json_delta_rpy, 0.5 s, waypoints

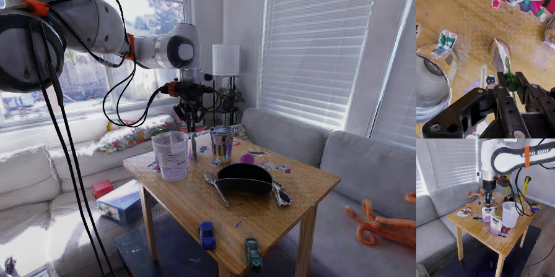R 622 131 123, 0 -1 -100, -46 89 -1, 18. Camera 133 -456 400, 64 66 -39, 71 -71 -2

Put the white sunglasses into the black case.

{"arm": {"position": {"x": 2.1, "y": 1.2, "z": 0.1}, "rotation": {"roll": 0.0, "pitch": 0.0, "yaw": -0.4}, "grip": 0.41}}
